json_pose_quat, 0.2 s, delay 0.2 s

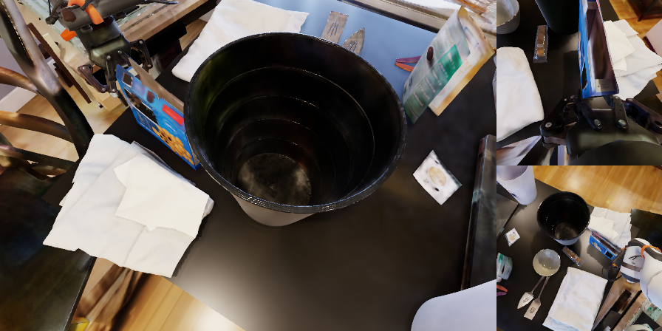R 370 -269 78, 55 -10 -83, -7 -100 7, 55. Camera 808 -414 537, -29 35 -89, 75 66 2
{"arm": {"position": [0.370, -0.269, 0.078], "rotation": [0.043, 0.956, -0.025, 0.289], "gripper": 0.055}}

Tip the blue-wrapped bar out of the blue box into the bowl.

{"arm": {"position": [0.372, -0.271, 0.078], "rotation": [0.045, 0.954, -0.015, 0.297], "gripper": 0.002}}
